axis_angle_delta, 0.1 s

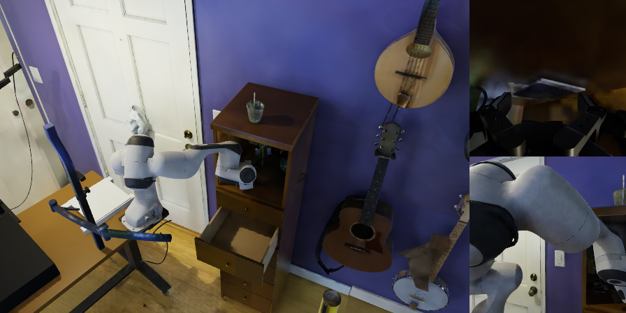R 317 393 -364, -57 58 -58, -68 -73 -6, 85. Camera 1174 -675 858, -49 58 -64, 77 64 -1

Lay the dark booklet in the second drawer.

position: 0.4 0.1 -0.1; rotation: 0.39 -0.02 0.92 0.1; gripper: 7.5
